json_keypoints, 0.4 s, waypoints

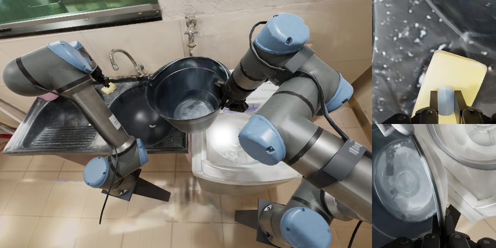R 315 -79 343, 13 30 -95, -51 -80 -32, 6. L 565 752 49, 0 0 -100, 12 99 0, 17. Camera -25 -95 819, 44 23 -87, 25 -96 -13
{"right": {"points": [299.5, -114.2, 456.3, 321.5, -68.4, 346.9, 308.0, -89.2, 338.6]}, "left": {"points": [565.2, 752.6, 169.0, 567.5, 770.8, 49.0, 563.1, 733.7, 49.1]}}

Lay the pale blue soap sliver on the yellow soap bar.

{"right": {"points": [299.5, -114.1, 456.2, 320.0, -70.7, 345.8, 309.5, -86.9, 339.3]}, "left": {"points": [565.0, 752.8, 171.7, 568.7, 778.0, 51.7, 562.5, 727.0, 51.8]}}
